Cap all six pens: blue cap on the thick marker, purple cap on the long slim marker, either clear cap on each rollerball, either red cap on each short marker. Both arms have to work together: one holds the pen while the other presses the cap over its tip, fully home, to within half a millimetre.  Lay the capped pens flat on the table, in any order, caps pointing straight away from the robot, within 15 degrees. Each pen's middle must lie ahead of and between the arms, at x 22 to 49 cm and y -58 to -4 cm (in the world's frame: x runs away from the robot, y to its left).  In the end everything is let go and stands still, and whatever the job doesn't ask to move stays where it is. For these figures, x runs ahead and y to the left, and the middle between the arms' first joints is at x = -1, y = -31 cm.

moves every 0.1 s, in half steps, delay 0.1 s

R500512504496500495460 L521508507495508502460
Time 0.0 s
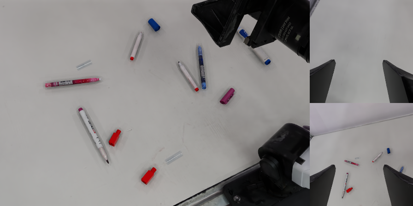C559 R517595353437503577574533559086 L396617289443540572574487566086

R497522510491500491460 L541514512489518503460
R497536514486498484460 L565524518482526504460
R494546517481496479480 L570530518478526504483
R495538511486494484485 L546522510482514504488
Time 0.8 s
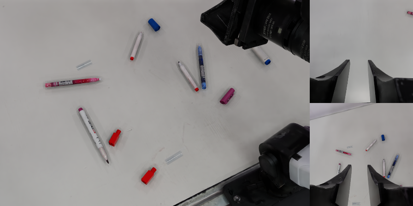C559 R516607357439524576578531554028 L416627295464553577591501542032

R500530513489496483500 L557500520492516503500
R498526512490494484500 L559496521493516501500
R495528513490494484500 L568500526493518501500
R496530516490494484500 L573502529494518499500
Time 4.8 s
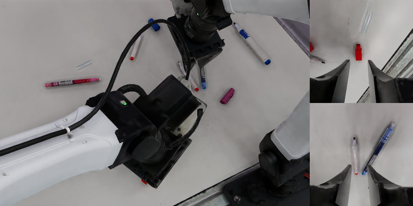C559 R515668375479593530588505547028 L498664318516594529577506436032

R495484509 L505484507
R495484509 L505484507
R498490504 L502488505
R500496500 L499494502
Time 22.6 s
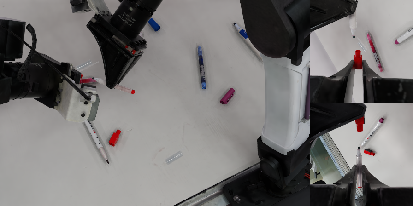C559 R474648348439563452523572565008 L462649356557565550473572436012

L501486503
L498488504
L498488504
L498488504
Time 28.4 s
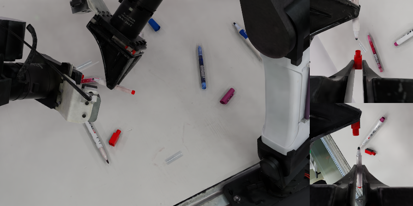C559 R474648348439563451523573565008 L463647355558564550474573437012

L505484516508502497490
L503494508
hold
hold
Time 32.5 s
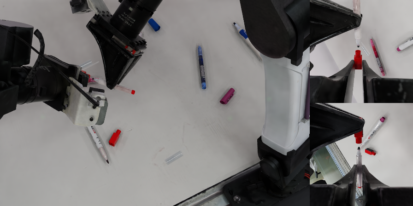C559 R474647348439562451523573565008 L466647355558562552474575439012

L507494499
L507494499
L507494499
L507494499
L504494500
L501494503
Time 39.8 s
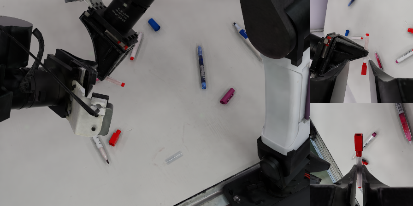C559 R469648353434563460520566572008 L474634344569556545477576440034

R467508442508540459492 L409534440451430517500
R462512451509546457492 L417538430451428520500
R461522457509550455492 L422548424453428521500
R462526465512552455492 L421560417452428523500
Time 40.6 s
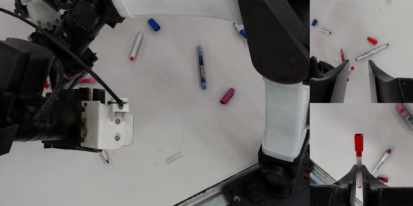C559 R449648343440579492550545574008 L477636325558570541499550414034

R477546470508540459492 L423568436467438526500
R484550469511542456492 L424566438467434526500
R497546480510540458492 L422560451472440528500
R499554479512540455492 L426564446469438529500
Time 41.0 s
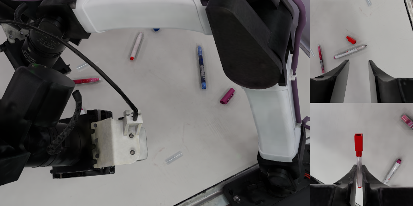C559 R437651341445583506562536570008 L479642314553577536510536407034

R507562481516544452492 L425564445467434528500
R511568488519548449492 L427568437463430528500
R523576485522548448492 L431570433462430530500
R546566490515538454492 L424556461474438529500
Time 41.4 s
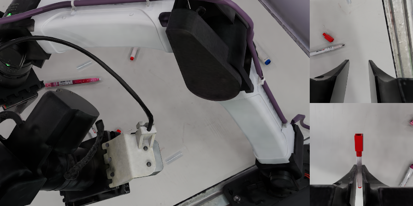C559 R428656338454586520574525563008 L482647304548582529522521405034

R558562501513534457492 L423554467475440530500
R562554507510528463492 L421556475477442531500
R554548508510524467492 L422556476478444534500
R553552502507518470492 L424556477480448535500
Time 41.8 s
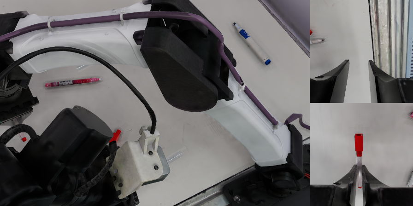C559 R428663338464589530582515555008 L483649297545586524535507407034

R554554496504514471492 L422556485483452534500
R552552495503512472492 L421554491486454536500
R553550493503510472492 L420550499491460536500
R553556493503508472492 L420546506495466536500
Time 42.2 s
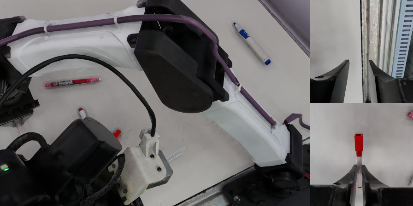C559 R427665339466588532584514552008 L484652292543588519544498410034

R556560493503508472492 L417542513500470536500
R556562491501508471492 L418540516500472534500
R556560493501508471492 L417540518502472535500
R554558492501508471492 L417540518502474535500
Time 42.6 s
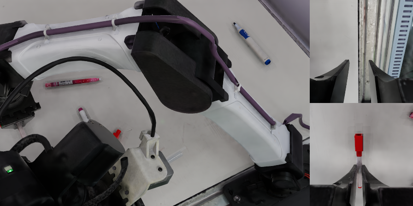C559 R428667339466588532584514552008 L484652291542589518547496412034

R554554492503508472492 L424536517503476533500
R556550493501508471492 L439522523506480528500
R558546492501508471492 L457512523510486521500
R556544491501508471492 L473504522511492514500
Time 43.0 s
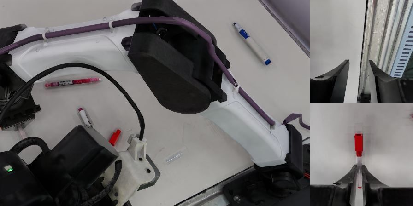C559 R427669339466588532584514552008 L477657291532593517553498415034

R556542491501508471492 L484500519511494510500
R558542492501508471492 L490500515508496506500
R556540491501506471492 L495498511507498504500
R553532493499504475492 L499498506
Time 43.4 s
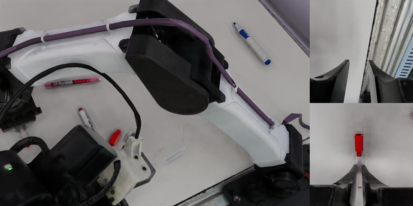C559 R428671339469589534586511550008 L475657292526594521555503417034

R542516497499504479492 L503498504
R532504499500502487492 L504498500
R521498499500500491492 L504498500
R511496501 L504498500
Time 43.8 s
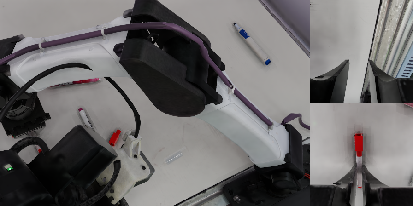C559 R434675339477591534587504549008 L474657293525594522556505417034

R504496500 L504498500
R500496500 L504498500
R496494500 L504498500
R496494500 L504498500
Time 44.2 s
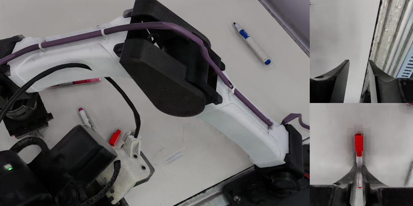C559 R435675339479592534587502549008 L474657293525594523556505417034

R496494500
R496494500
R496494500
R496494500
R496496500
R496496500
R496496500
R496492500499500502521 L504500505
R496490500499500502521 L511498510
R496464500499500502519 L519498519
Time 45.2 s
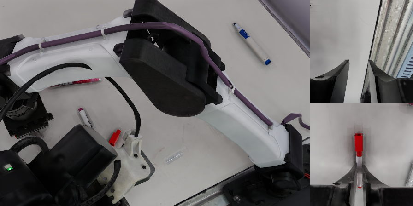C559 R435675339479592534587502549018 L474657293526594523556505417034

R496440500 L527498525
R506416505499508502500 L540494536
R521402511499514502500 L550486546
R555420524498518499500 L552484547
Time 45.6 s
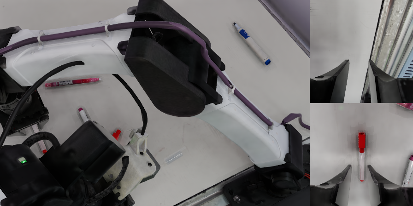C559 R434670339479592534587502549028 L477659295524595521556505417034

R577430538499522502500 L549484545
R588442548498524504500 L544486541
R595460556499524502500 L541488539
R590476557499522502500 L541488539
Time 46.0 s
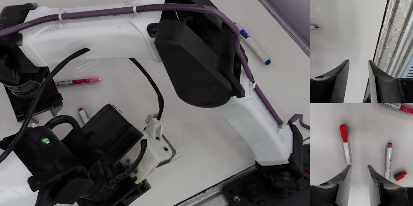C559 R444661342482592535590501543028 L482658301525594522556505417034

R586488551499518502500 L540490536
R580490550500514504500 L540490536
R577488551501512507500 L538490535
R575486552502510510500 L536490534
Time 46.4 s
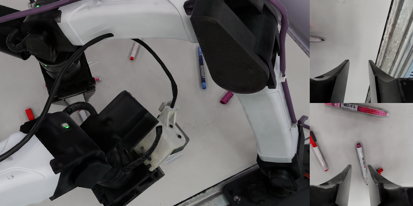C559 R459660350488593536594499535028 L488658306526594523556505417034

R575488552500508509500 L535492532
R574492549500508509500 L534494531
R573496547499506506500 L531494527
R574500545499506506500 L531496527
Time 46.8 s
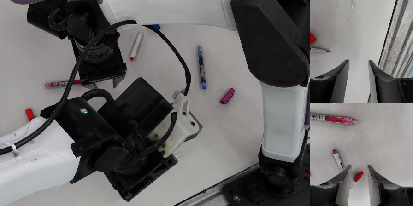C559 R472659358489592538596500529028 L493657311527593524556505417034

R574500545499504506500 L531496527
R574500545499504506500 L531496527
R575500546499504506500 L530498525
R574500545499504506500 L530498525
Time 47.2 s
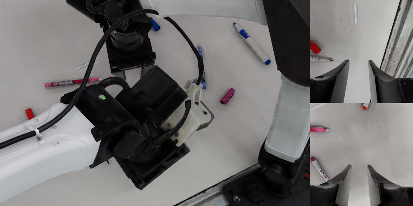C559 R485659365491592538597500524028 L498657316527593524556505417034

R575504543499502506500 L530498525
R575504543499502506500 L530498525
R575506543499502506500 L530500525
R574506545499504506500 L529502522
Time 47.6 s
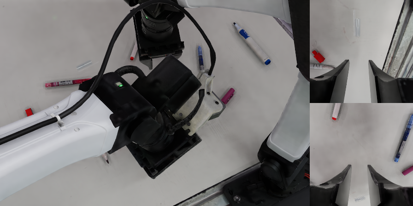C559 R499660372492592538598500520028 L503657320527593524556505417034

R574510545499504506500 L529504522
R568512539499504506500 L527504521
R559512535499502506500 L525504517
R546508528501502507500 L520504513
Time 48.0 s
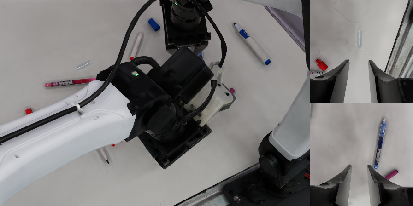C559 R512661379495593537599500514028 L507658324527593524556505417034

R526504520501500507500 L512504506
R517508515501500507500 L510508503
R513512514501502507500 L510510503
R516516513502504505500 L512512504
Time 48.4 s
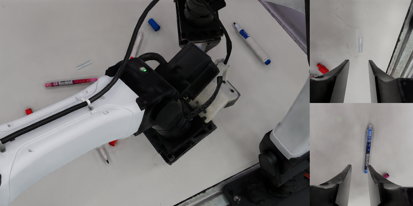C559 R517662382495593537599500513028 L509659326527593524556505417034

R516518513502506505500 L511512505
R512516511502506505500 L511510505
R511514513502506505500 L512508506
R511516513500506504500 L514506507
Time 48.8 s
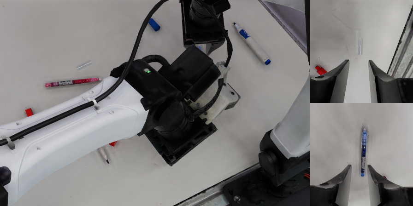C559 R519664384496593538599501510028 L509661326525594523556505417034

R512516511500506504500 L516506508
R510516507 L514504507
R505516503 L514500507
R503514504 L514498507
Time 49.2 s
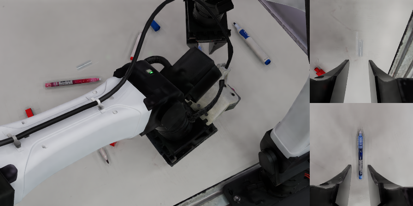C559 R521664385496592539600501508028 L509663326525594522556505417034

R501512503 L514496507
R501512503 L514496507
R502512501 L511498505
R500512500
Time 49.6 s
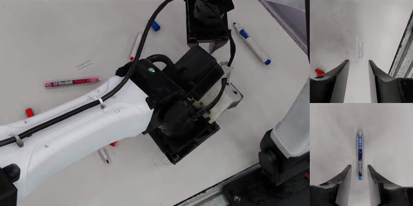C559 R521665386496592539600502508028 L511662327526594523556505417034

R498510499
R498508499
R498506499
hold
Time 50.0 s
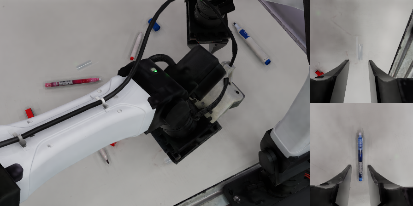C559 R521666386495592538600503507028 L511662328526594523556505417034

hold
L497500496
L497500496
hold
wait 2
